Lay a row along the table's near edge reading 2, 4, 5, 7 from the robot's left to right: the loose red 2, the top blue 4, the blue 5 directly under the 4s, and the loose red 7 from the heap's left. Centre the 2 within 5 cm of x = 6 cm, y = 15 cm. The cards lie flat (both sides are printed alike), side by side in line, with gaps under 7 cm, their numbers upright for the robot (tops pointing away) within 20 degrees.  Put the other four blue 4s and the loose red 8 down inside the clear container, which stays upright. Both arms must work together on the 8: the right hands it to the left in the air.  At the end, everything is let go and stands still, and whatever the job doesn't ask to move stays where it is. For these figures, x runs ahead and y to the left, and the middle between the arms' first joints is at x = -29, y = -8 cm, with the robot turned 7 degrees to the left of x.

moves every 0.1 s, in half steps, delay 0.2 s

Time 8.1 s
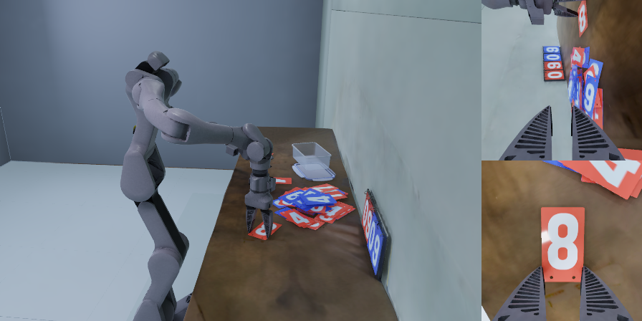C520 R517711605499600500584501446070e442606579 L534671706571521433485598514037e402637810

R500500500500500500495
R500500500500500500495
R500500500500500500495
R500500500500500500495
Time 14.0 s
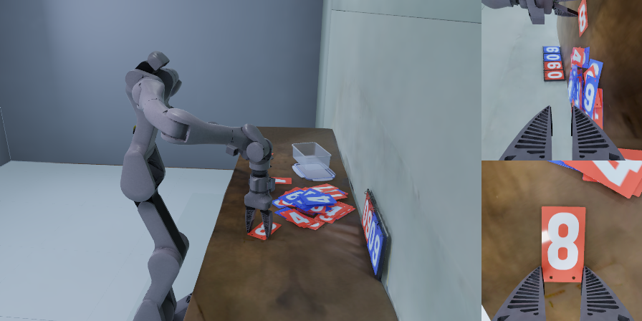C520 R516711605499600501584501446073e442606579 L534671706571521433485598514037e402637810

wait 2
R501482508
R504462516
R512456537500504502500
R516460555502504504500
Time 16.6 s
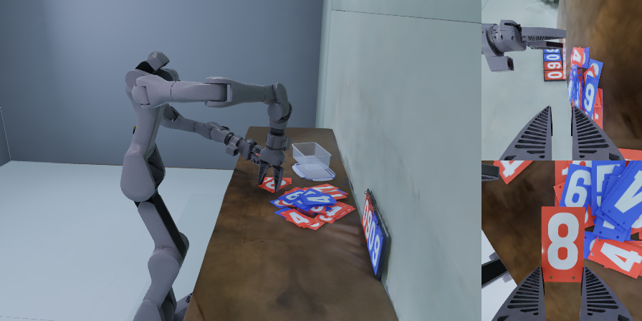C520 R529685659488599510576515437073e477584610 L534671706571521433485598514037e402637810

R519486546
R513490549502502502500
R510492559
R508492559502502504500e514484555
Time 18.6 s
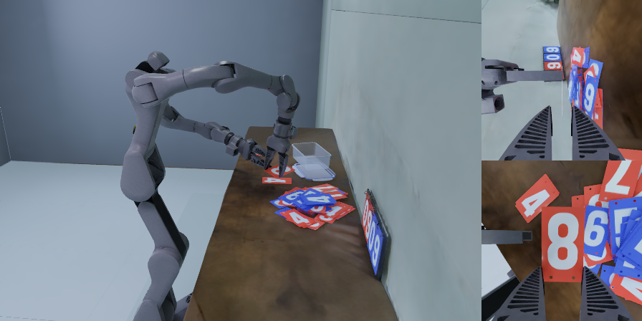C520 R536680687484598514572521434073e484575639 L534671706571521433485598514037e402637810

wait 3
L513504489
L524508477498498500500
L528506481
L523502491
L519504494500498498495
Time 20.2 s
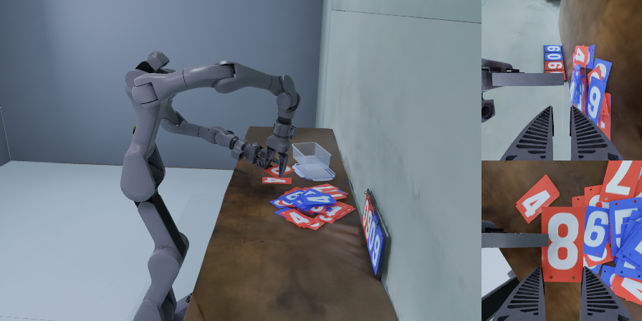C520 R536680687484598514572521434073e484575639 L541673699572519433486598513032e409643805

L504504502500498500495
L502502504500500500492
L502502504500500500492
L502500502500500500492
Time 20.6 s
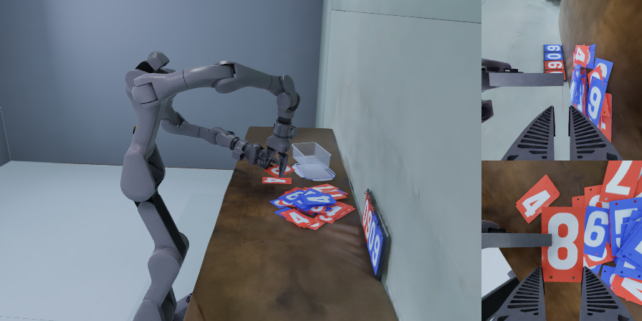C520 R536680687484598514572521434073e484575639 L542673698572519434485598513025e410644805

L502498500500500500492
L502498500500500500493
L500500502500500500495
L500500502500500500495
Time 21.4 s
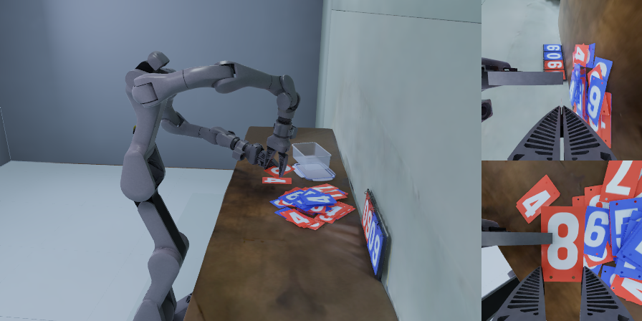C520 R536680687484598514572521434073e484575639 L542673698572519434485598513001e410644805

L500500500500500500506
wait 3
R500500500502500500518
R500500500502500500518
R500500500500500500510
hold
hold
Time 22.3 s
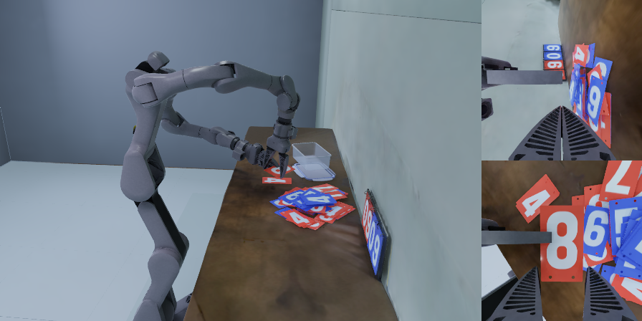C520 R536680687484598515572521434088e484575638 L542674698572519434485598513000e410644805

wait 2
R504474496
R509450491502502502500
R536464476502512496500 L515494525503494508500
R553488466503520490500 L530486551503488514500
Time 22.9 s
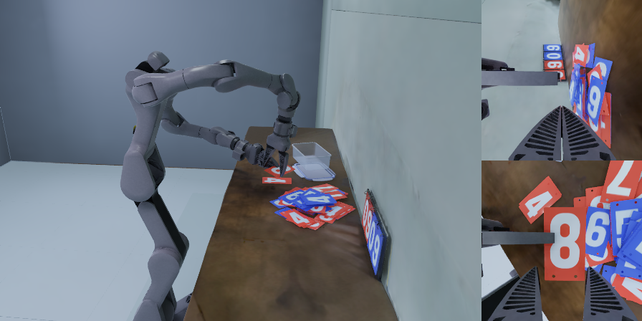C520 R535678687484597515572522434088e484574639 L542674698572519434485598513000e410644805

R536498476503516494500 L522490540503490510500
R528510479504516496507 L522494540503490510500
R536520478505520493507e497500474 L530492555505486513500
R539524470505522491500e496500466 L537486562505484513500
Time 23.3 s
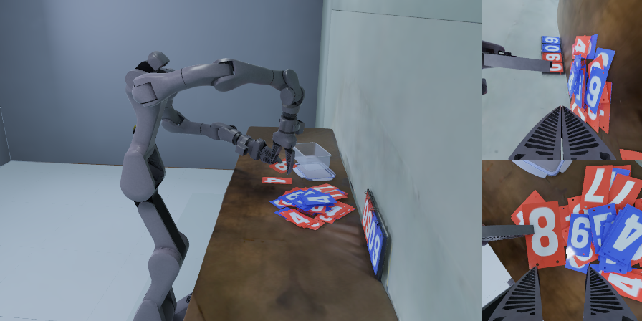C520 R544673682490598519565520427090e483573635 L547671706574526438478597513000e410643806

R551516470503520488500 L537482562503486514500
R547520473505520489500 L539484562504484516500
R543530473505520491500 L539484562506484515500
R539532474503520492507 L539480562506484515500
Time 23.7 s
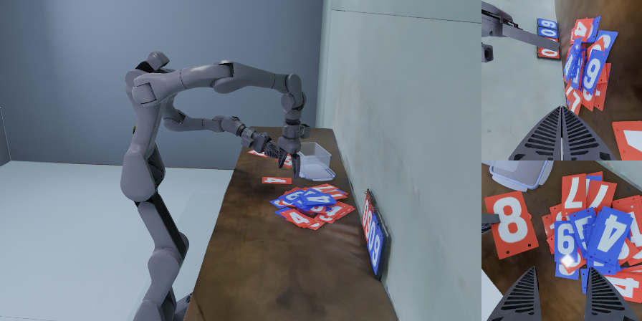C520 R553676676500597522555519419094e483574630 L554669718577536447466593513000e412641808

R538532478503520490507 L541482564506484515500
R536532478503522490500 L541482564506484515500
R537536474503522490500 L541482566506482515500
R541540471503522490500 L541482566504480516500
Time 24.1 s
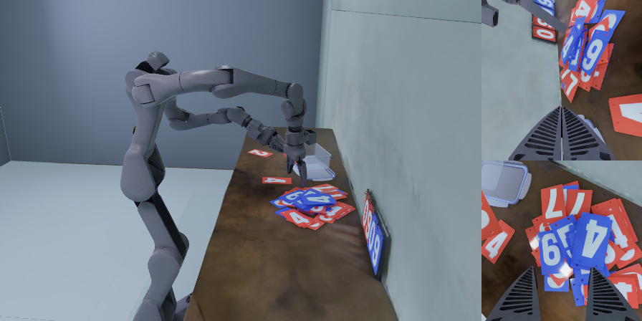C520 R562681671511597524544517412099e482578624 L562668731577547457453588512000e418640808

R539540474501522490500 L541484564504482516500
R536540478501518492500 L541486564506482517500
R532538480501516494500 L541488564506482517500
R528534481501516494500 L539484560504482516500
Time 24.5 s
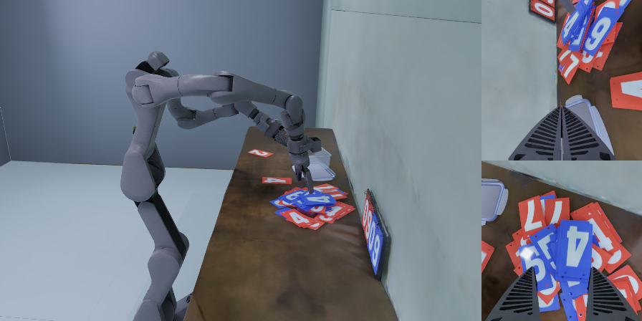C520 R571688665522595522532514406100e480582618 L570666744575558469441581509000e427638809

R515522490502510496500 L539488560504482516500e562446519
R502510500 L541488564506482515500e565432523
R498504504 L543484578508480515500
R498504502 L542484572506482515500
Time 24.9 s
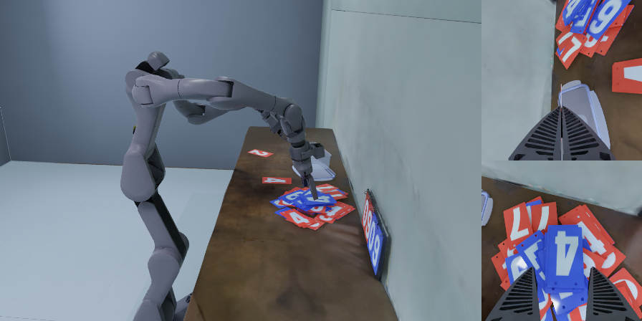C520 R576692662527594520524514404100e480586617 L576666753571567477432573504000e438632810

L544488568506482515500e561434507
L544486570506482515500e559426508
L547478581505480512500
L544480576505482512500
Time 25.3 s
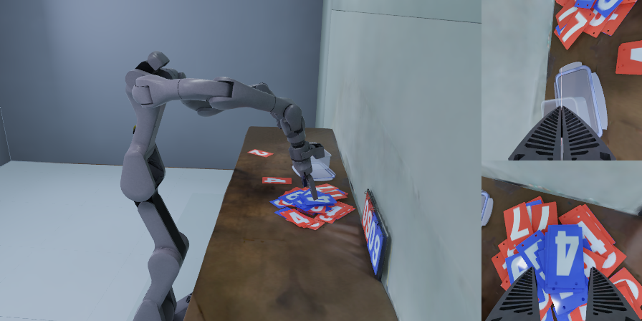C520 R575693662527594521524514404100e480586617 L584668768562578490422562498000e452620812

L542490568505482513500e557440488
L543488566503484514500e557434486
L546474573503484510500
L536480554503488508500
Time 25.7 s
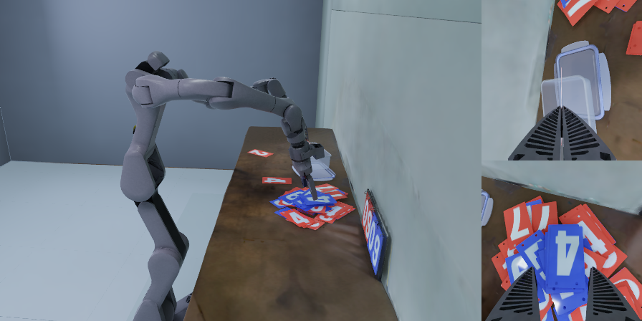C520 R575693662527594521524514404100e480586617 L592669782553585500416553491000e463610810

L526488537503490508500
L516490522502494504500e521462494
L516486518500496502500
L515490529502494504500
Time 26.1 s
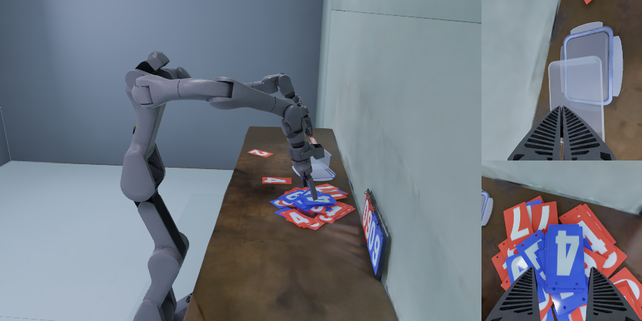C520 R575693662527594521524514404100e480586617 L598668793547588505413547485001e471601806

L512496521502494504500
L510496515e515466492
L507500513500498504500e513462495
L513482527502494500500
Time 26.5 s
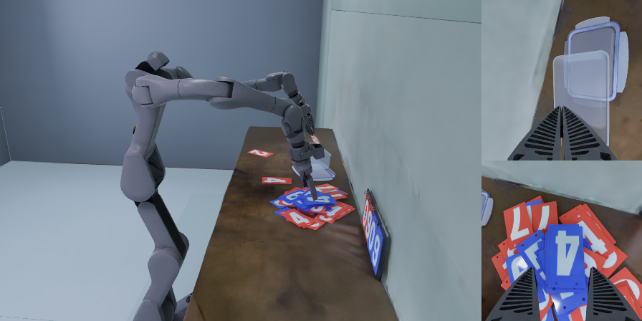C520 R575693662527594521524514404100e480587617 L600668796545589507412545483001e474597805

L512488515
L507498509502498502500
L507500511e513472491
L505498508500498502500e511468493
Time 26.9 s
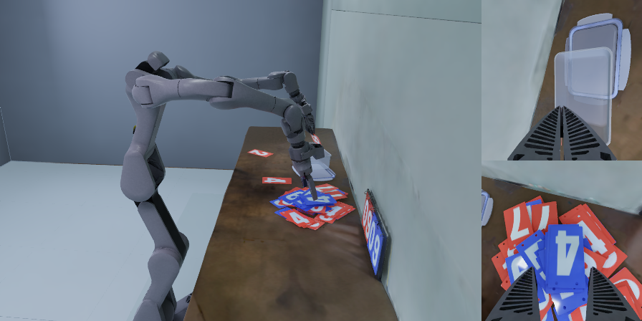C520 R575693662527594521524514404100e480587617 L601667799543590509412544481001e476592804

L510482515
L505490510
hold
hold
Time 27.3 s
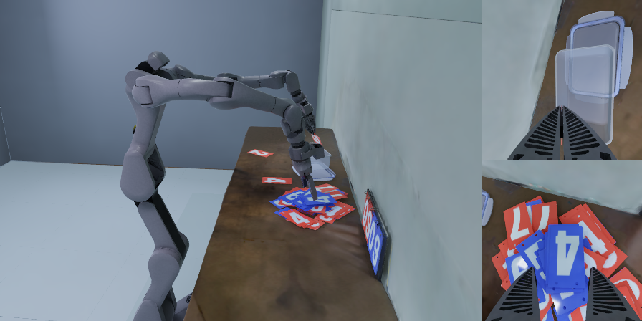C520 R575693662527594521524514404100e480587617 L602667800542590509412543481001e478589803

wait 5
R500514500 L504522500500500500508
R500528502500498498500 L506546499
R500532500 L504568496
R498530498 L504574496
R497522494 L502572496500500502500e514512480
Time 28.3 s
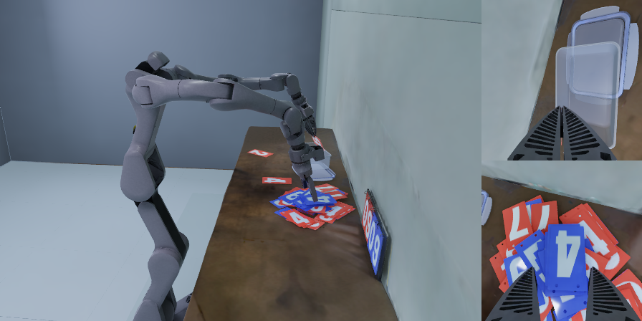C520 R576696663528594521524514404100e480588617 L604672801543590510413544480001e478590802

R498514496 L501564494e514508482
R499508494 L508532499
R499510494 L506528497
R499510494 L502532496
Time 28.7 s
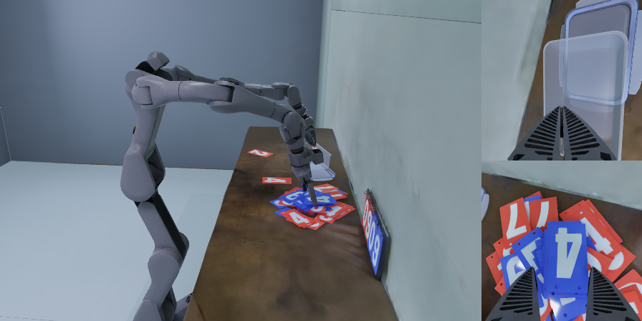C520 R576699663528594521525515404100e480590617 L604685801542590510412544479001e480593799

R499508494 L497526494
R499504494498500500495 L497522494
R499504494498500500495 L498522496
R500502496498500500495 L498518496
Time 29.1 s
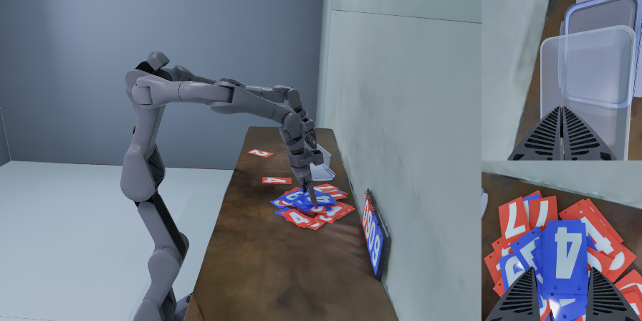C520 R576700663528594521525515404099e480591617 L605689801543590510413544479001e481595797

R500502496498500500495 L493514493500500502518
R500502496498500500495 L489514491500500502518
R500500498498500500495 L487512493500502502510
R498498498500500500495 L488512499500500502520
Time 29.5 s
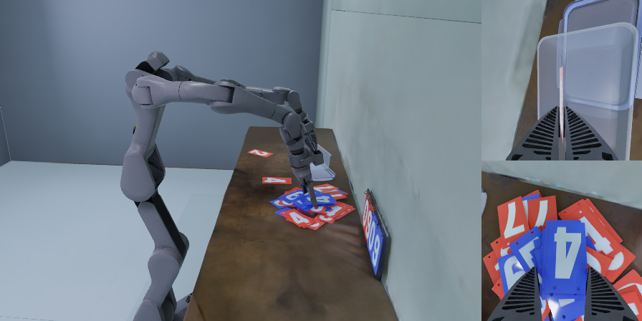C520 R576700663528594521525514404092e480591618 L605691801543590510413544479008e481595797

R498498498500500500495 L488510499500500500519
R502496498500500500495 L488510497500500500510
R504494500500500498495 L492508499e498492504
R500496502500500500495 L496504498e502490500
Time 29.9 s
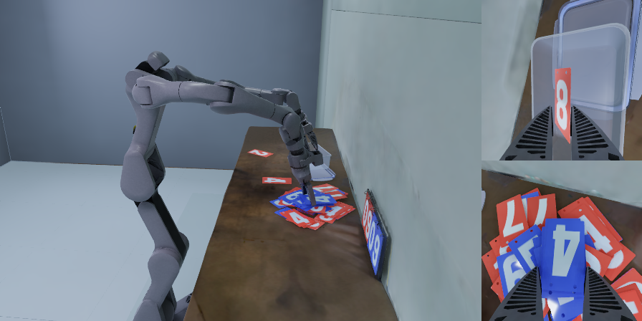C520 R575700662528594520525514404083e480591617 L603693800542590511412544480034e480596798

R502498500500500500495 L504490504
R500500502500500500495 L504494502
R498502500500500500495
R500500500500500500495
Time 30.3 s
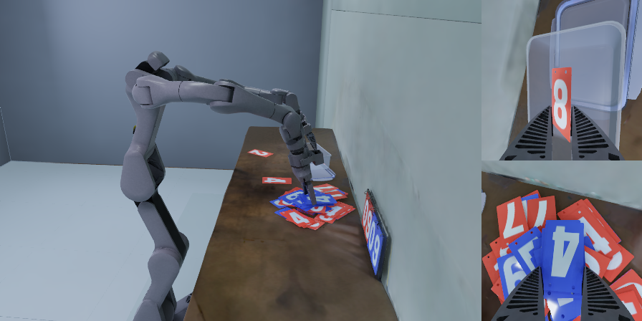C520 R576700662528594520524513404076e480590618 L602694800542590511412543480035e480595799

R500500500500500500495
R500500500500500500495
R500500500500500500508
hold
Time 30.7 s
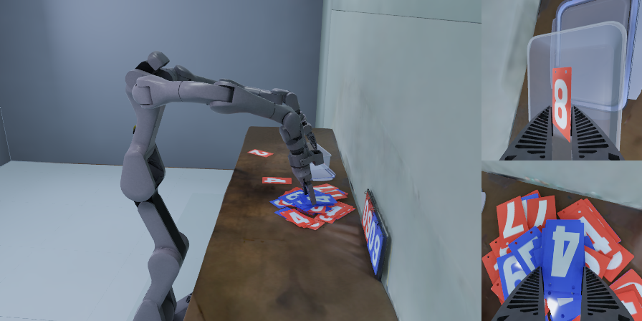C520 R576700662528594520524513404074e480590617 L602694800542590511412543479035e480595799

hold
hold
R500488500 L496482498
R500476500 L492464497
R502464500 L488452501
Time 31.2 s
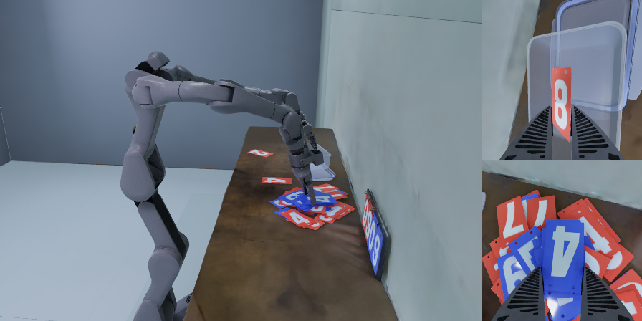C520 R575700662528594520525513404074e480590617 L602693799542590510412543480035e480595799

R502456502 L486450503
R504470502 L488444503
R504486502 L488438505
R502496502 L492436505
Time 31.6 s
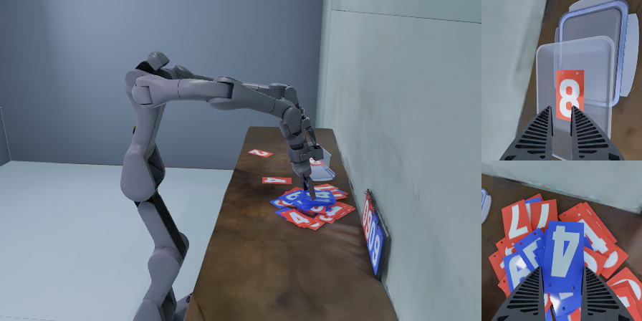C520 R575694662528594520525513404074e480587616 L600684798542590510412543480035e478592802

R502496502 L496444504
R502496502 L498454502e498466504
R502496502 L496462502e498466504
R502496502 L502458504
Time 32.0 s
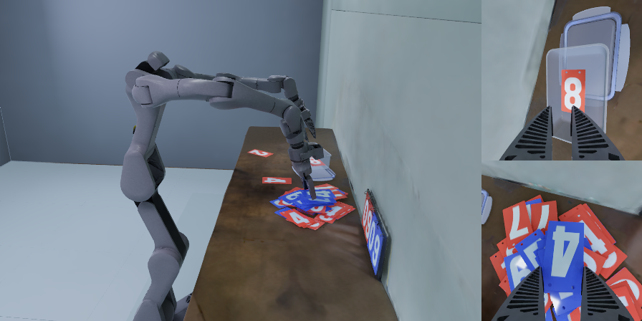C520 R575694662528594520525513404074e480586616 L598674798542590510412543480035e476587805

L500472504
L496486500
L496488500
L496490502e500478500
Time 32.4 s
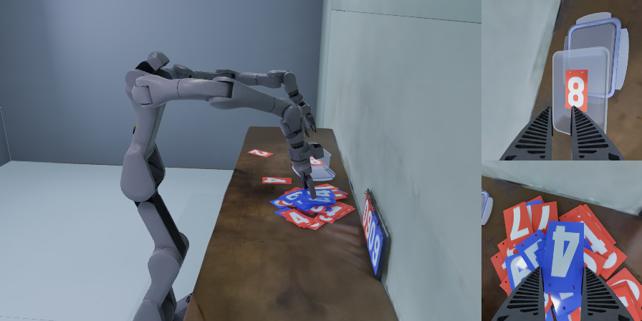C520 R575693662528594520525513404074e480586616 L599667799543590510413544480035e476582805

L494492503e500476500
L502478504
L502484502
L498494500
